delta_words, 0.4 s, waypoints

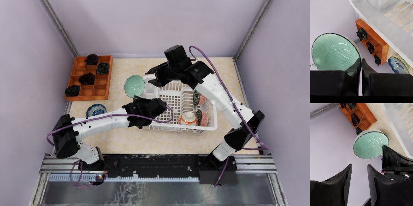R -38 600 468, -56 65 52, 29 74 -61, 33. L -112 725 435, -11 50 86, -15 85 -51, 3. Camera 947, -2 87 48, 100 3 0

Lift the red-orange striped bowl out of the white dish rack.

R right 45 down 33 near 28 tipnear 3 ccw 2 tipright 16 open 10 L left 70 down 19 near 9 tipnear 7 ccw 3 tipright 11 close 3
